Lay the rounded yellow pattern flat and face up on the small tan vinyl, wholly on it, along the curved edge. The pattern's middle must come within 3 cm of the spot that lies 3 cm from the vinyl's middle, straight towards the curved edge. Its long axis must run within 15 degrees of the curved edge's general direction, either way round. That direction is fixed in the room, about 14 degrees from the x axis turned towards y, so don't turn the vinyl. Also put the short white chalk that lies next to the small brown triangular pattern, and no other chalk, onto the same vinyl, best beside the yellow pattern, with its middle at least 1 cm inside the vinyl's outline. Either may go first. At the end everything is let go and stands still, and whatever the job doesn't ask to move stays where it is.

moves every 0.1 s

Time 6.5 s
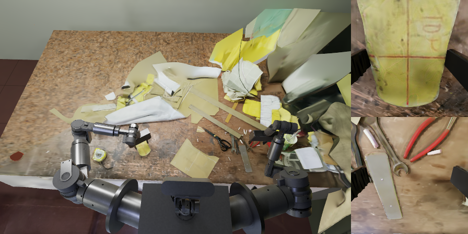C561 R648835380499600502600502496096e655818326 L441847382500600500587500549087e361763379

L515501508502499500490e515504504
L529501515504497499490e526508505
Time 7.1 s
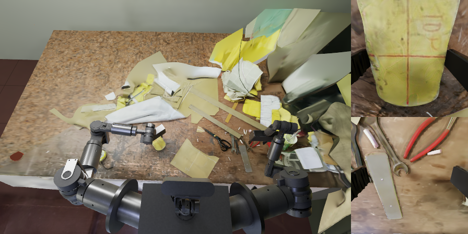C561 R648835380499600502600502496096e655818326 L471848393504599512581490558083e389772380

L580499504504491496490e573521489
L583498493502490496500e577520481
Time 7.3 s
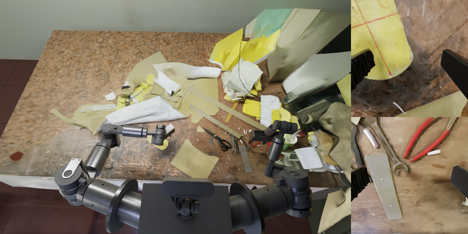C561 R648835380499600502600502496096e655818326 L484847393505599515578487562078e401775378

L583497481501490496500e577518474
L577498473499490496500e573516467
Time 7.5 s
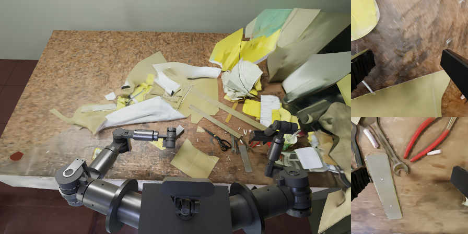C561 R648835380499600502600502496096e655818326 L506847388507598516570484569077e418780371

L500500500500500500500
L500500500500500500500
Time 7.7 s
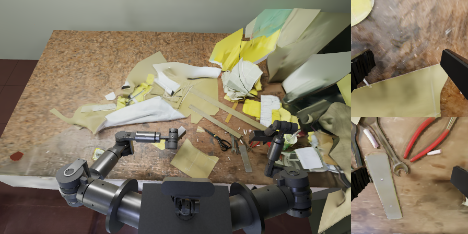C561 R648835380499600502600502496096e655818326 L507847388507598516570484569077e422782368

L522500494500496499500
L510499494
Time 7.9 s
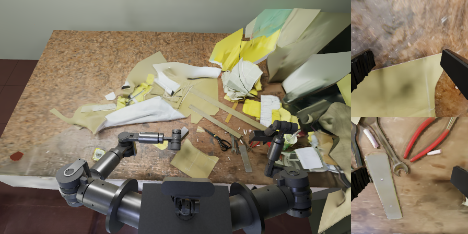C561 R648835380499600502600502496096e655818326 L510846386508598516569483571077e425781367

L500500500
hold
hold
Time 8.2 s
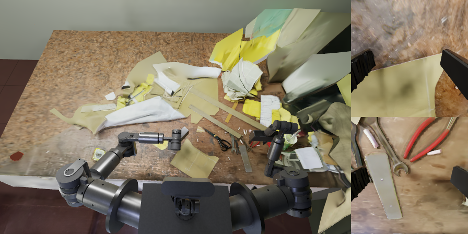C561 R648835380499600502600502496096e655818326 L510847387507598516569483571077e425781367

L500500500500500500519
L500500500500500500519
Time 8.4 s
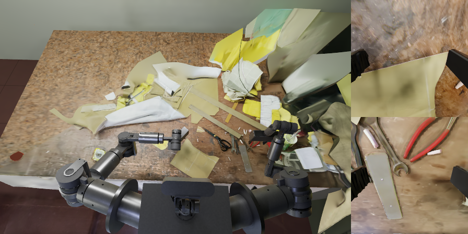C561 R648835380499600502600502496096e655818326 L510847387507598516569483571091e425781367

hold
hold
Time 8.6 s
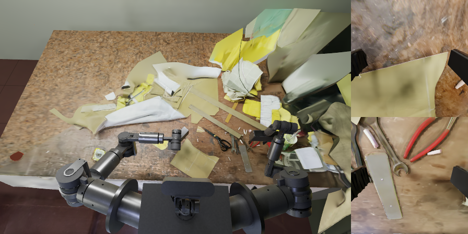C561 R648835380499600502600502496096e655818326 L510847387507598516569483571096e425781367

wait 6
L493499504e492495506
L474498512498498500500e473481521
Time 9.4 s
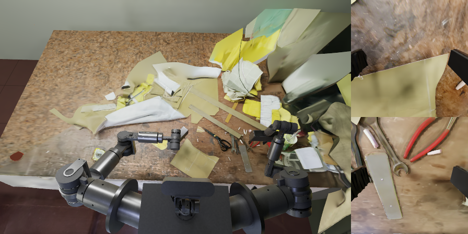C561 R648835380499600502600502496096e655818326 L508846387508599515569484571096e422779370

L449498519496495501500e452464534
L426499519494493503500e437452537
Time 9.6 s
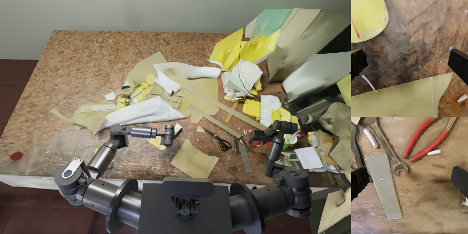C561 R648835380499600502600502496096e655818326 L495846391506599511566488574096e411770378

L417498512492490505500e434449530
L424498504491488504500e443456519
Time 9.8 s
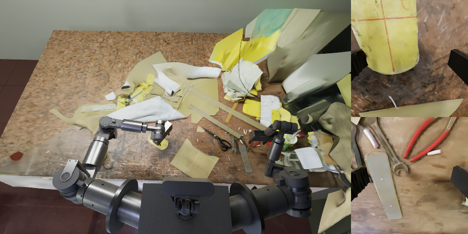C561 R648835380499600502600502496096e655818326 L478847392502600504560496580096e398760384

L450499499493491502500e461473509
L480499502498496501500e485490502
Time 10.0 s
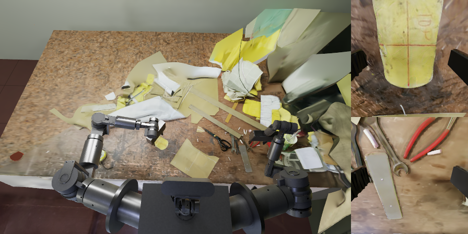C561 R648835380499600502600502496096e655818326 L470846392500600500556500583096e391755386

L497499501
hold
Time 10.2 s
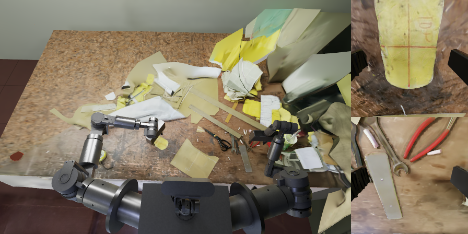C561 R648835380499600502600502496096e655818326 L469846392500600500555500583096e390755386

hold
hold
L500507501e503499500
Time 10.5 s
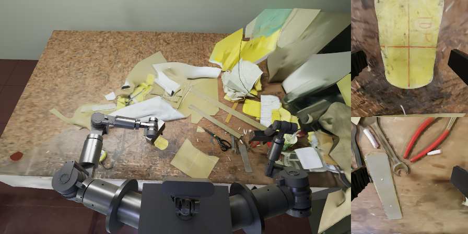C561 R648835380499600502600502496096e655818326 L469847393501600500555500583096e391755386

L500521501e506498501
L498523501500499501500e506498501
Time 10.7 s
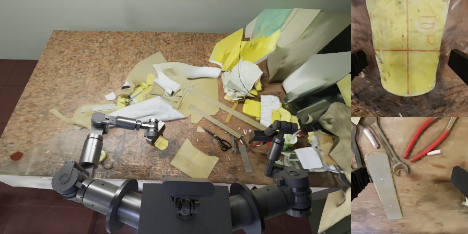C561 R648835380499600502600502496096e655818326 L469852393500600500555500584096e391754386

L498511501e503500500
L500502500
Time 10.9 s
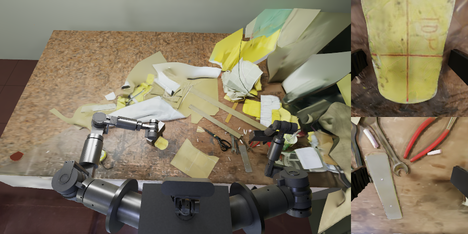C561 R648835380499600502600502496096e655818326 L469853393500600500554500584096e392754386

hold
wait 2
L500502500e499502500
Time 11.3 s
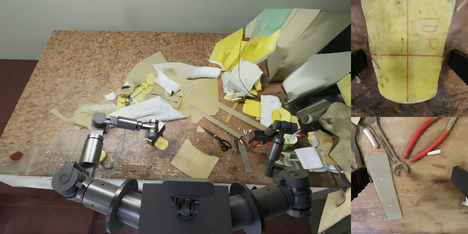C561 R648835380499600502600502496096e655818326 L469854393500600500554500584096e392755386

L500505499e500504499
L500505499e500504499
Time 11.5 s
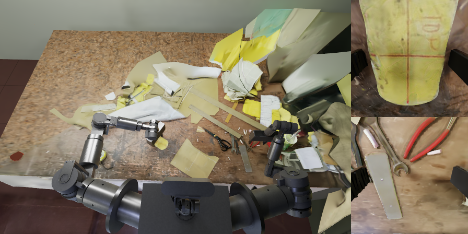C561 R648835380499600502600502496096e655818326 L469854393500600500555500584096e392755386

L500502500e500502500
hold
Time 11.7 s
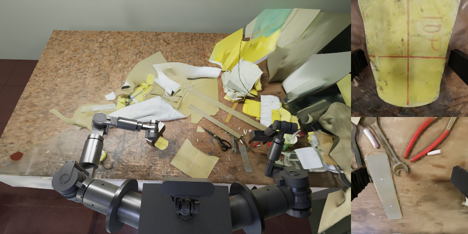C561 R648835380499600502600502496096e655818326 L469855393500600500554500584096e392756386

hold
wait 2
L500500500500500500480
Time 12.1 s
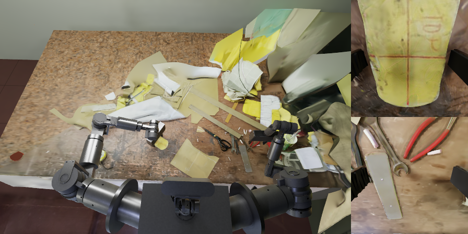C561 R648835380499600502600502496096e655818326 L469855393500600500554500584091e392756386

L500500500500500500480
L500500500500500500489
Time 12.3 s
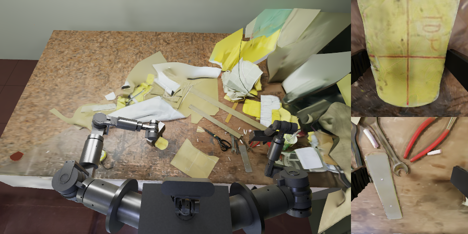C561 R648835380499600502600502496096e655818326 L469855393500600500554500584087e392756386

L500500500500500500490
L500500500500500500490
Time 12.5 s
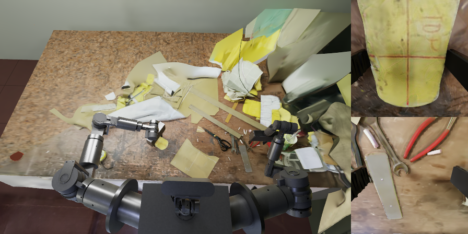C561 R648835380499600502600502496096e655818326 L469855393500600500554500584087e392756386

L500494500
L500488500
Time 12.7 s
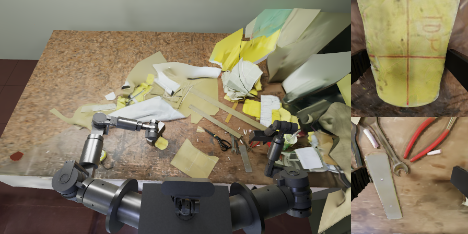C561 R648835380499600502600502496096e655818326 L469853393500600500555500584087e392755386

L501487500
L500487500
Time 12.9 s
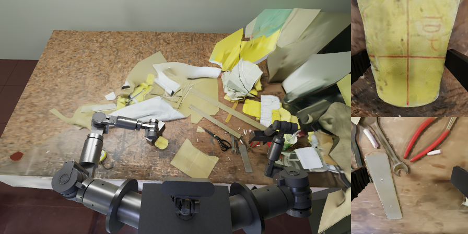C561 R648835380499600502600502496096e655818326 L469850393500600500555500584087e392753386

L500486501
L500491501
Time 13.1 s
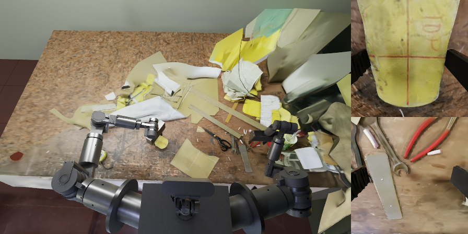C561 R648835380499600502600502496096e655818326 L469848393500600500555500584087e392752387

L500498500e498504499
Le498505499
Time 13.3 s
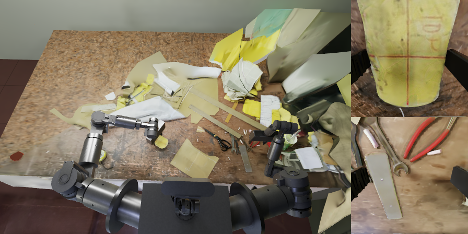C561 R648835380499600502600502496096e655818326 L469847393500600500555500584087e391753386

hold
hold
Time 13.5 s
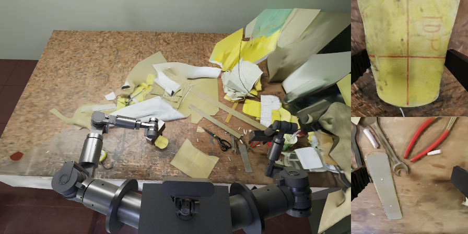C561 R648835380499600502600502496096e655818326 L469847393500600500555500584087e391753386

hold
L505500502e504502500
L521500504502501500490e519506498
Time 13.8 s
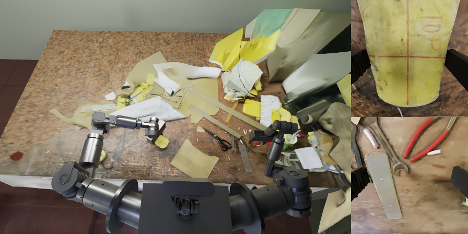C561 R648835380499600502600502496096e655818326 L471847394500600501555499584087e394754386

L541501504503501500490e537511496
L557502501503501499490e553515491
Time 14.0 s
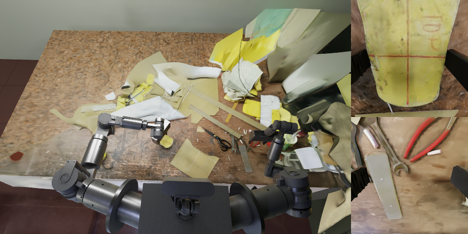C561 R648835380499600502600502496096e655818326 L482848394500600503555497583087e404756384

L570501495504501499490e563518484
L578501484503501499490e573520475
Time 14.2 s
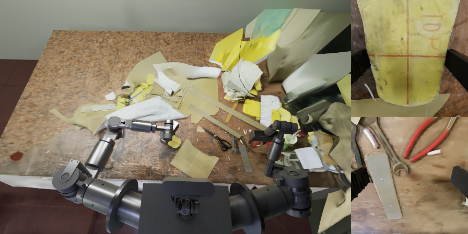C561 R648835380499600502600502496096e655818326 L497848393501600507555494583087e418760380

L581501471e574520467
L576500460499500499490e573518459
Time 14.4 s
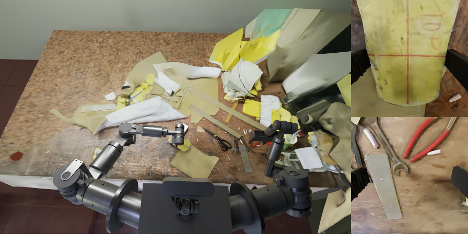C561 R648835380499600502600502496096e655818326 L514848385501600507555494583087e434764371

L569499451497500499490e566515455
L556499449496499500490e557511454
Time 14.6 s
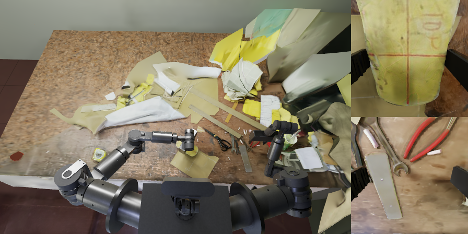C561 R648835380499600502600502496096e655818326 L527848375501600505555495584087e447767361

L544499450496499501490e546507457
L531500459496499501490e534504466
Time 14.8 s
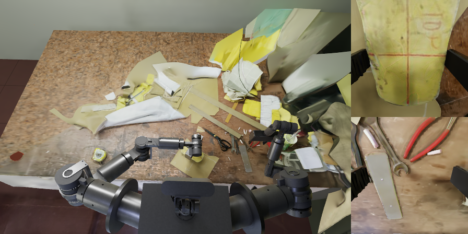C561 R648835380499600502600502496096e655818326 L535847365500600502554498584087e455769353

L516500476e518502480
L506500490e505501493
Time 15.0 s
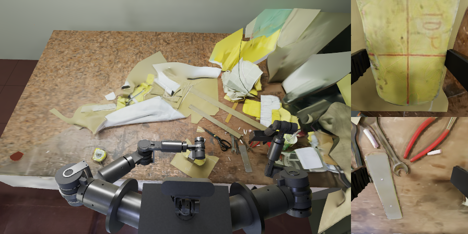C561 R648835380499600502600502496096e655818326 L538847361500600501554499584087e458769349

L501500498
hold
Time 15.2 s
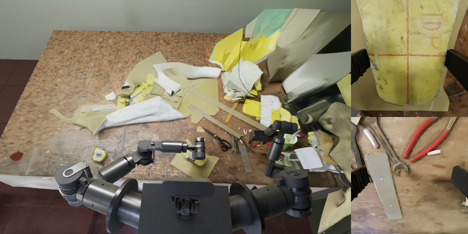C561 R648835380499600502600502496096e655818326 L538847360500600501554500584087e459769349

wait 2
L501507500e500504497
L504518501502500498490e500512492
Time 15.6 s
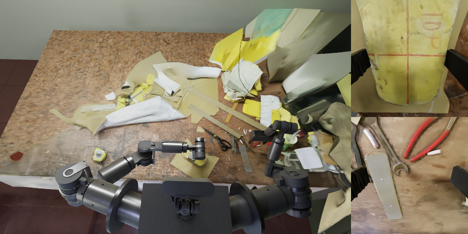C561 R648835380499600502600502496096e655818326 L539850361501600501554498584087e459770348

L504519501503500498490e499515492
L500510499e500507495
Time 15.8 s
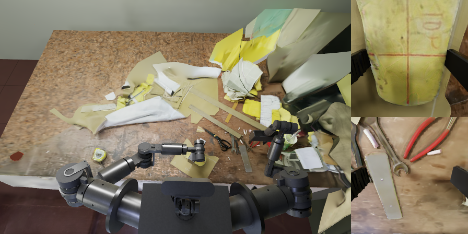C561 R648835380499600502600502496096e655818326 L539853361502600503553496585087e458773346

L500502498
hold
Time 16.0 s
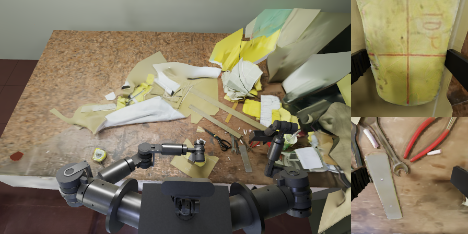C561 R648835380499600502600502496096e655818326 L539853361502600503553496584087e458773346

hold
hold
R500500500500500500460 L500499500500500500514
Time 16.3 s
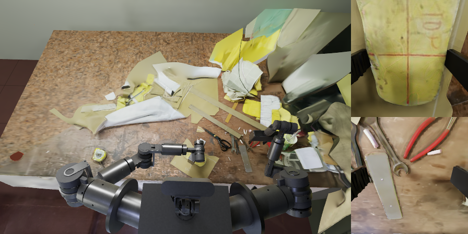C561 R648835380499600502600502496096e655818326 L539853361502600503553496584087e458773346

R500500500500500500460 L500498500500500500510
R500500500500500500460 L500498500
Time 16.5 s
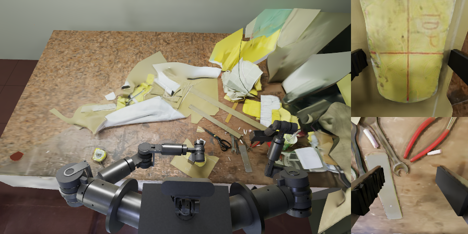C561 R648835380499600502600502496050e655818326 L539853361502600503553496584096e458773346

R500500500500500500468 L500498501
R500500500500500500488 L500498500
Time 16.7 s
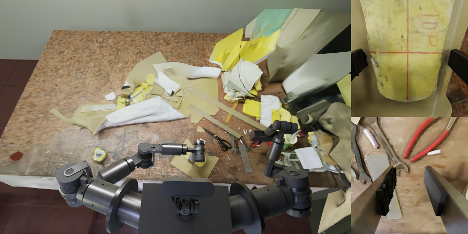C561 R648835380499600502600502496032e655818326 L539853361502600503553496584096e458773346

Re506499500
Re506499500
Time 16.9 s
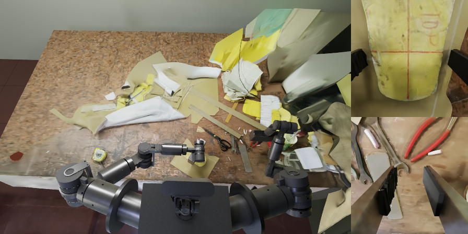C561 R648834380498600502600502496030e656818326 L539852360502600503553496584096e458773346

hold
hold
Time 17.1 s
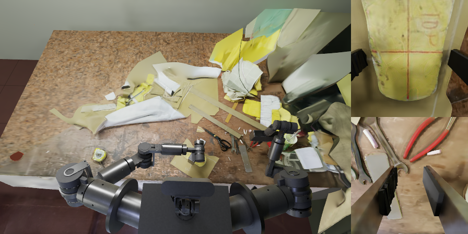C561 R649834380499600502600501496030e656818326 L539852360502600503553496584096e458773346

hold
L496499503499501500500e496500504
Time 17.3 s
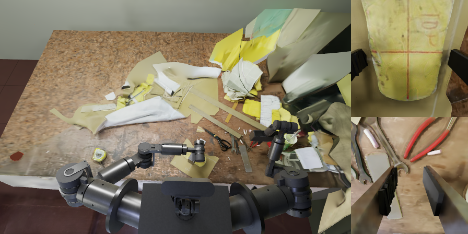C561 R648834380498600502600502496030e656818326 L539852361502600503554497584096e458773347

L484496510499502501500e485501515
L470491517498504501500e471502528
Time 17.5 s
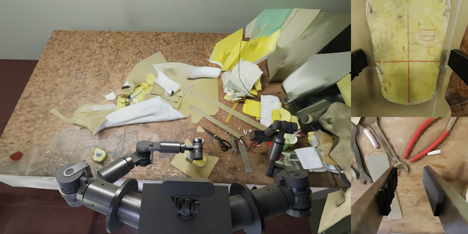C561 R648834380499600502600502496030e656818326 L534851363501600502556498583096e454773351

L457486523498505501500e458502537
L447480527498506501500e448500540
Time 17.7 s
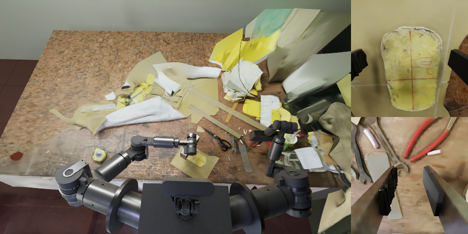C561 R648834380499600502600502496030e657818326 L524847369500600500559500580096e444773360

L442475528499506500500e442497540
L441473526500506500500e441495535
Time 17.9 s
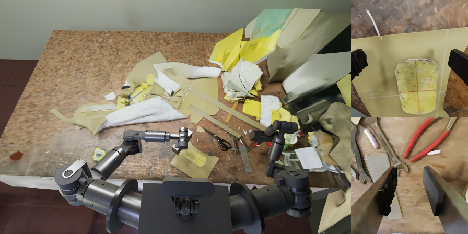C561 R648834380499600502600502496030e657818326 L511841375500600499563501577096e432773368

L445474520500506500500e447494527
L456479515501504500500e457495519
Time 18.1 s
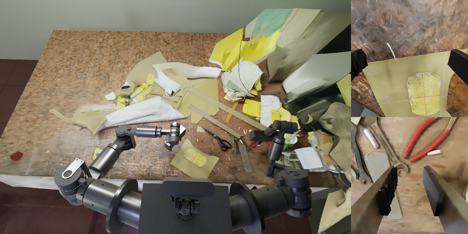C561 R648834380499600502600502496030e657818326 L500836379500600499567501575096e422771374

L474487509e474497510
L491495503e490499503
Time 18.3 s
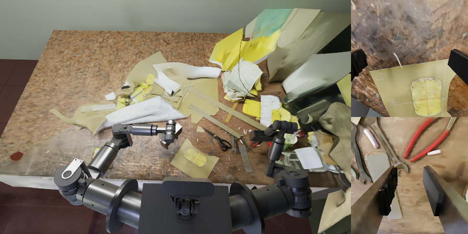C561 R648834380499600502600502496030e657818326 L496834380500600500567500574096e418771376

hold
hold
